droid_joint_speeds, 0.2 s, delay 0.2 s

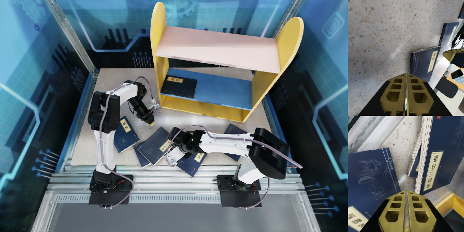R joints 63 91 49 -28 6 -76, 165 -22 41, 25 25 -94, 63 69 35, 0. L joints -15 127 92 -76 34 33, 302 131 43, -43 -45 -79, -52 -59 62, 0. Camera -113 1 849, 50 0 -86, 0 -100 -1

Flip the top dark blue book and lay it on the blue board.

[0.00, 0.17, 0.01, 0.14, 0.01, 0.03, 1.00, -0.08, 0.01, -0.15, 0.17, 0.01, -0.04, 1.00]
